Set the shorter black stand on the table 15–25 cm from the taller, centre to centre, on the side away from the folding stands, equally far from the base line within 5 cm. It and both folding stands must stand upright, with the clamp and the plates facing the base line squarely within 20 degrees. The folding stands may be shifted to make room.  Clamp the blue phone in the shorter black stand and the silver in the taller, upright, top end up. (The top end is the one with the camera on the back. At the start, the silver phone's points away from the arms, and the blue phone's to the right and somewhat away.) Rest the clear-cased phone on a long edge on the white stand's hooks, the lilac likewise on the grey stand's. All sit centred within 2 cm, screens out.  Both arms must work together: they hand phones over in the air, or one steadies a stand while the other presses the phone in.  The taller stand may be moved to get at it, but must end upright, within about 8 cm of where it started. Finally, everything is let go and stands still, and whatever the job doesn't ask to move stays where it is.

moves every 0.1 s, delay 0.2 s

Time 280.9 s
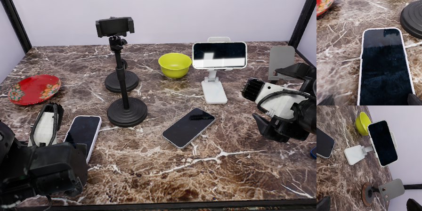C542 R554573339473533590537417541094 L445604328498561579600506497094

L508509497495503497500
L509505498495502496500
L508504498495501496500
L507504498496501496500
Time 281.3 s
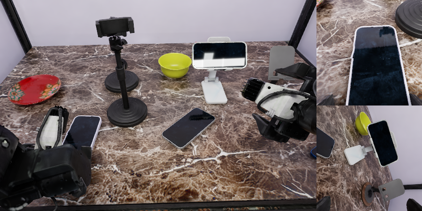C542 R554573339473533590537417541094 L447607328501561579600505495094

L506503499496500496500
L505501499498500497500
L503501500
hold
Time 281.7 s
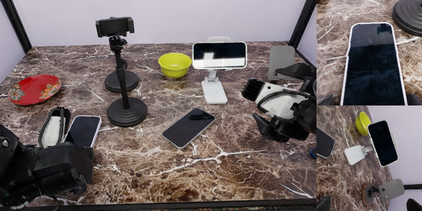C542 R554573339473533590537417541094 L448608328503564577600502494094

hold
L500499500500500500467
L500499500500500501467
L500499500500500501478
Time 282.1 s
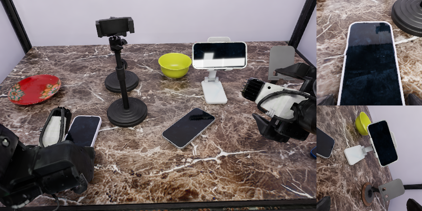C542 R554573339473533590537417541094 L449608328504564576600501494088

L499499500500500501486
L499499500500500501486
L499499500500500501486
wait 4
R498484504498497497500 L501487500
R496468508495494495500 L501475500
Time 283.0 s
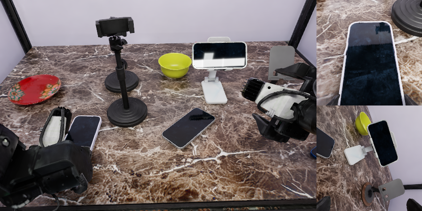C542 R554573339473533590537417541094 L449608328504564576600501494076

R501457516489486491500 L516459499500508502490
R512456522485479488500 L533448499501515504490
R524484517484473487500 L550446497503525508490
R525512507485466487500 L558450494504532513490
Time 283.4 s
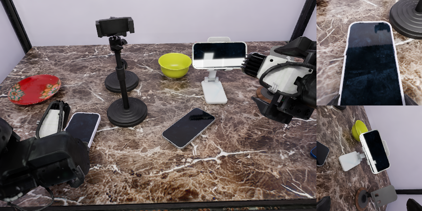C542 R552560343469535588536419546094 L450602327505567574600502491076

R521539494486462489500 L560453489506537515490
R516547489488461494500 L562452487508539515490
R508549483491463497500 L565452488510540513490
R500543479494465501500 L568453491512540512490
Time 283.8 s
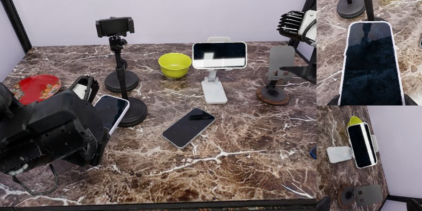C542 R566554353459544580525421557094 L465587326519567572593512465076

R490528478497471503500 L572458496513541511490
R485518480499478503500 L578460500514541509490
R485512484499485503500 L586463508515541505490
R490511487498490502500 L591464516516541502490
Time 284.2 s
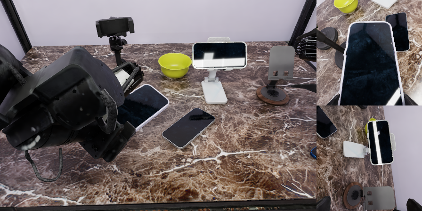C542 R571563352444549567511424564094 L481576323533568565569529434076

R494512490498494501500 L595468528518540499490
R495513492497495501500 L598470535520541496490
R496512493497496501500 L596473544524540493490
R498507497 L592473550527540490490
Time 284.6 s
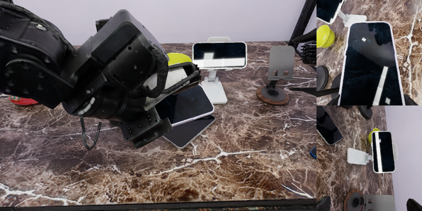C542 R569563349438548562506424565094 L501574329546569556536543417076

R499503499 L582471552530538488490
L575467551531535486490
R501501501 L562461541528529484490
R502501501 L552458530525523482490
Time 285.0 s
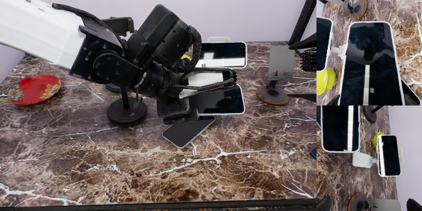C542 R568565347435548559504425566094 L519580345558566548503557418076

R502501501 L541455516519517482490
R502501501 L534454508514512482490
R502501501 L529455505511508482490
R502501501 L526457505508505482490
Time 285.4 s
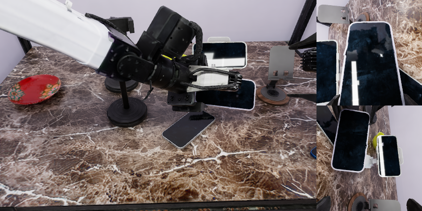C542 R568565347435548559504425566094 L527581354566560545488568428076

L524459506507503483490
L523461506507502483490
L521463506506502484490
L518468506506501486490
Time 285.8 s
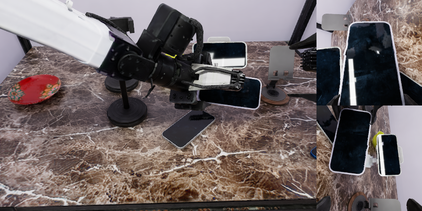C542 R568566348435548559505425566094 L529579354570557544486570430076

L513476504504501489490
L509482504504500491490
L506488503503500494490
L504492502502500496490
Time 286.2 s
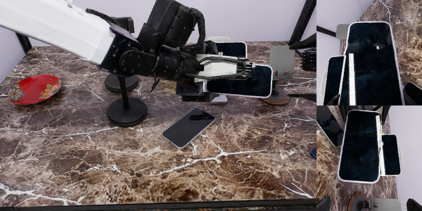C542 R568566348435548559505425566094 L533573355575549544491573433076

L502497501
hold
hold
L499502500
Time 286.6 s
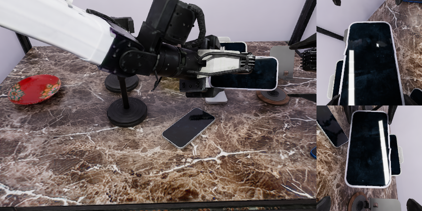C542 R568566348435548559505425566094 L534570355577545545495575434076

L499502500
L499502500
L499502500
L499502500
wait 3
R491504506
R482509512500501499500
R476512518 L499502500
R474513521
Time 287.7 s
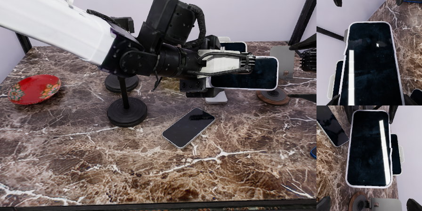C542 R567567348436549558504426567094 L534570355577544545495575435076

R482506522504505502500
R486500520505505503500
R491494514505504504500 L503496495
R494492509505503504500 L504494494
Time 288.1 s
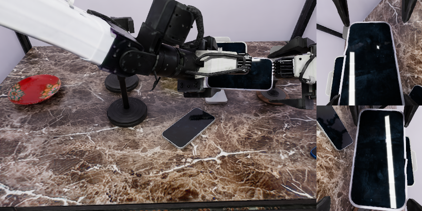C542 R561573352437554556500428569094 L533571357575546546495575434076

R496492505504502503500 L505494492500502498490
R496493503503501503500 L503494496
R496494502502501503500 L500495500
R496494502502501503500 L499495503
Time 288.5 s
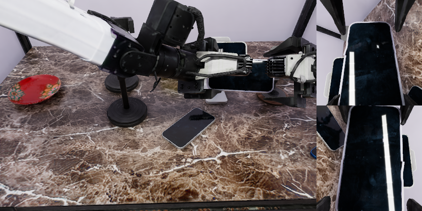C542 R560574355438553558502427568094 L534572356576547545494574434076

R497494501502501502467 L498496504
R498497500501501501467 L498496504
R499498500501500501479 L498497504
R499497501501500501486 L498498502
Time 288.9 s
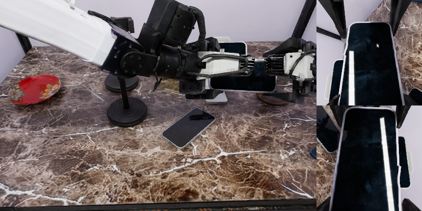C542 R559573355437551559504426568080 L534571355577545545494575434076

R499497500501500501486 L498498501
R500497501501500501486 L498498501
R500497501 L499498501
R499497501 L499498500
R499497501 L499498500
R499497501
R500498501
R500498501
R499498501
R499497501
R500497501
R500497501
R500497501
R499498500
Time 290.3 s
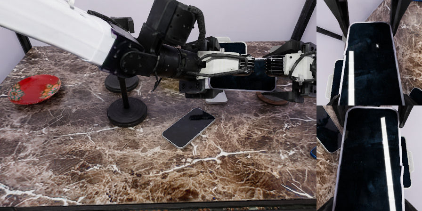C542 R559573355437551559504426568076 L534571355577545545494575434076

R499498500
R499498500
R499498500
L500499500500500499519
L501500500500500499519
L501500500500500500517
L500507499
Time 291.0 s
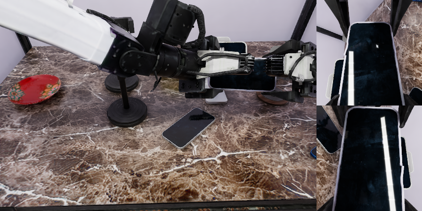C542 R558573355437550559504426567076 L534569355577545545495575434085

R501502499 L488510493501501504500
R501503499 L478506488500501505500
R501503499 L454507480495500499491
R500503498 L436510474490499493491
